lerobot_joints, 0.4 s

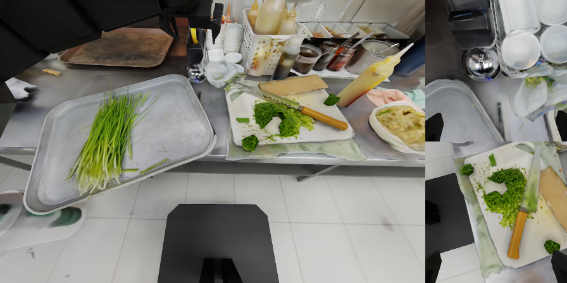R joints -82 81 57 -108 -120 40 88, 419 -308 257, 17 55 -82, 96 -29 0, 99. L joints 89 -22 -82 95 73 63 -84, 652 76 164, 43 -5 -90, -14 -99 -1, 99. Torso joints 120. Base. Camera 218 27 340, 50 0 -86, 0 -100 0
{"right_j1.pos": -81.8, "right_j2.pos": 81.1, "right_j3.pos": 56.6, "right_j4.pos": -107.9, "right_j5.pos": -119.5, "right_j6.pos": 40.3, "right_j7.pos": 87.7, "right_grip.pos": 99, "left_j1.pos": 89.4, "left_j2.pos": -22.4, "left_j3.pos": -81.6, "left_j4.pos": 94.6, "left_j5.pos": 72.8, "left_j6.pos": 63.1, "left_j7.pos": -83.7, "left_grip.pos": 99, "t1.pos": 120.0, "forward.pos": 0.0, "left.pos": 0.0, "turn_left.pos": 0.0}

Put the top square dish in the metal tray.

{"right_j1.pos": -81.8, "right_j2.pos": 81.0, "right_j3.pos": 56.6, "right_j4.pos": -107.9, "right_j5.pos": -119.5, "right_j6.pos": 40.3, "right_j7.pos": 87.7, "right_grip.pos": 99, "left_j1.pos": 89.4, "left_j2.pos": -22.4, "left_j3.pos": -81.6, "left_j4.pos": 94.6, "left_j5.pos": 72.8, "left_j6.pos": 63.1, "left_j7.pos": -83.7, "left_grip.pos": 99, "t1.pos": 120.0, "forward.pos": 20.0, "left.pos": -1.2, "turn_left.pos": -0.1}
